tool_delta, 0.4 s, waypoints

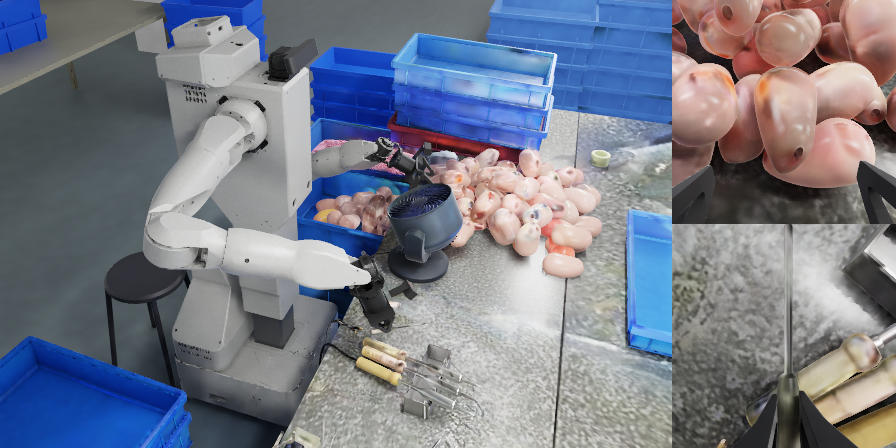R 125 1082 1117, 32 94 10, 26 1 -96, 13. L 327 1045 1791, 85 53 -6, -10 4 -99, 89. Camera 1166, 0 56 83, 100 0 0

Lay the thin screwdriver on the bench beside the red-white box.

R567426532496500510487 L500500500500500500501
